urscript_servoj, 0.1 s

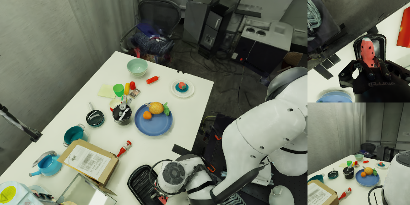R joints 32 7 12 -144 0 156 75, 350 347 76, 4 9 -99, 52 85 10, 43. Camera 349 433 955, 25 -51 -83, -90 -44 0
servoj([0.5585, 0.1177, 0.2050, -2.5107, -0.0001, 2.7233, 1.3118])
rq_move(130)

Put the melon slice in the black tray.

servoj([0.5697, 0.1625, 0.1887, -2.5083, -0.0578, 2.7766, 1.3284])
rq_move(246)
